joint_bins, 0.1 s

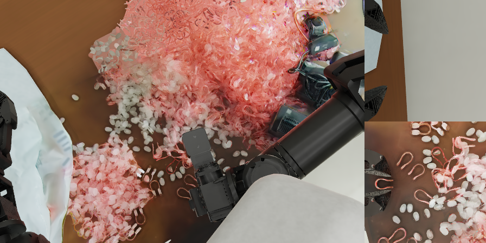R joints -42 -37 101 -118 -124 -19 -76, 186 -52 19, 0 0 -100, -28 -96 0, 25. L joints -2 9 1 -119 10 43 -5, 590 218 268, 94 -16 -29, -16 -99 2, 92. Camera 186 20 1069, 17 -12 -98, -57 -82 0

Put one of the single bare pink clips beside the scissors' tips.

125 128 132 127 126 125 130 26 128 128 128 128 128 128 128 255
